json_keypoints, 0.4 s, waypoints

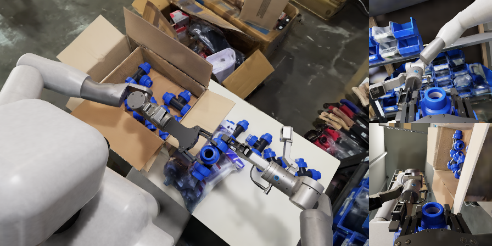R 336 -188 400, 15 98 -13, 15 -15 -98, 37. L 259 -157 457, -16 -98 15, -98 13 -18, 56. Camera 108 -176 1058, 30 18 -94, 50 -86 0
{"right": {"points": [317.9, -306.1, 415.7, 331.6, -184.0, 428.0, 340.0, -192.9, 371.9]}, "left": {"points": [277.8, -40.2, 439.3, 221.9, -152.3, 450.8, 295.8, -162.2, 464.1]}}

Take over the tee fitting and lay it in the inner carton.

{"right": {"points": [319.9, -303.5, 418.3, 336.1, -184.3, 412.8, 339.2, -187.2, 393.3]}, "left": {"points": [277.1, -42.6, 439.2, 248.2, -158.4, 455.0, 267.7, -161.1, 458.5]}}
